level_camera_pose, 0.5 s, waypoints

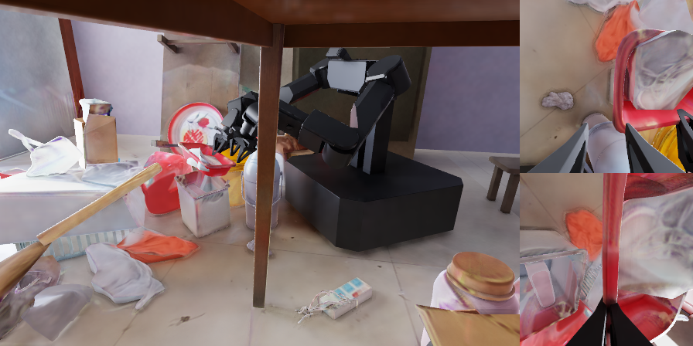R -175 357 1198, -53 76 -39, -42 -63 -65, 2. L -82 328 1064, -46 88 15, -62 -43 65, 35. Camera 731, 0 34 94, 100 0 0
R456589550447576461458437435002 L479582516454588515438457565035

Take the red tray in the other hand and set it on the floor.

R456589550447576462458437435000 L472589520454587515437456564036
